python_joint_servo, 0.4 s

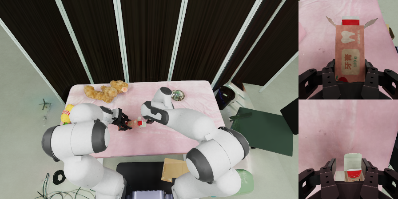R joints 19 -6 9 -142 26 139 51, 407 17 201, -4 29 -96, -100 -6 2, 45. L joints -17 -1 23 -153 -64 125 99, 387 148 134, 4 -74 -67, -100 -6 0, 43. Camera -116 16 1197, 57 0 -82, 3 -100 2
right.servo_j([0.334, -0.105, 0.157, -2.476, 0.456, 2.429, 0.887])
right.gripper.move(0.045)
left.servo_j([-0.288, -0.022, 0.395, -2.668, -1.121, 2.189, 1.735])
left.gripper.move(0.043)

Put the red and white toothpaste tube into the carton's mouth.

right.servo_j([0.339, -0.166, -0.031, -2.578, 1.003, 2.323, 0.287])
right.gripper.move(0.023)
left.gripper.move(0.003)
